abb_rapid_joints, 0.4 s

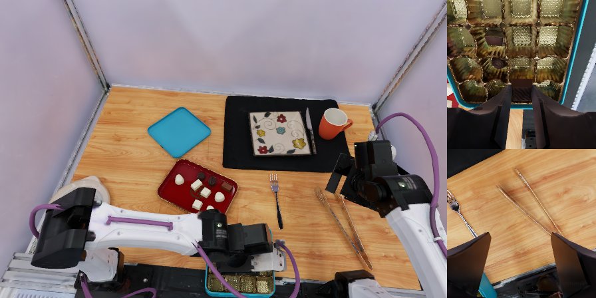R joints 10 59 58 -57 18 26, 234 -305 190, 55 -23 -80, -36 -93 2, 84. L joints -81 91 64 -44 1 8, 52 -10 92, 3 -33 -94, -100 -3 -2, 27. Camera -110 20 847, 56 2 -83, 8 -100 3
T_ROB_R: MoveAbsJ [10.2,58.8,58.3,-57.5,18.3,25.9], vmax, fine, tool0;
T_ROB_R: g_MoveTo 84.4;
T_ROB_L: MoveAbsJ [-80.8,91.3,64.2,-43.8,1.3,7.7], vmax, fine, tool0;
T_ROB_L: g_MoveTo 27.2;

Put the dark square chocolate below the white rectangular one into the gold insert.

T_ROB_L: MoveAbsJ [-80.9,91.5,64.9,-43.2,1.7,6.9], vmax, fine, tool0;
T_ROB_L: g_MoveTo 14.6;
